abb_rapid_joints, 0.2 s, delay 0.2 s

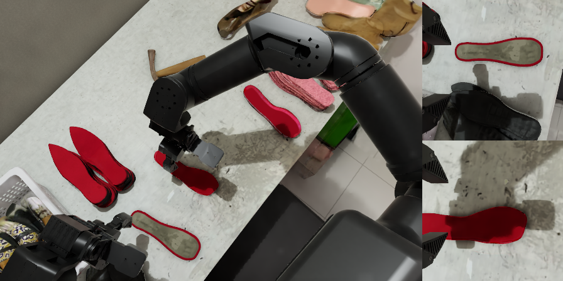R joints -102 -14 129 -77 7 -38 51, 430 -28 71, 1 0 -100, -20 98 0, 74. L joints -66 63 -67 -111 -10 -26 -96, 369 243 163, 0 0 -100, -29 96 0, 74. Camera 235 46 958, 18 -18 -97, -72 -69 0
T_ROB_R: MoveAbsJ [-102.2,-13.9,129.0,-77.1,6.9,-37.7,51.2], vmax, fine, tool0;
T_ROB_R: g_MoveTo 74.1;
T_ROB_L: MoveAbsJ [-66.2,62.6,-67.1,-111.1,-10.5,-26.1,-95.6], vmax, fine, tool0;
T_ROB_L: g_MoveTo 74.2;

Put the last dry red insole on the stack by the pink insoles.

T_ROB_R: MoveAbsJ [-98.4,-11.7,124.5,-72.3,7.4,-39.7,55.0], vmax, fine, tool0;
T_ROB_L: g_MoveTo 74.1;
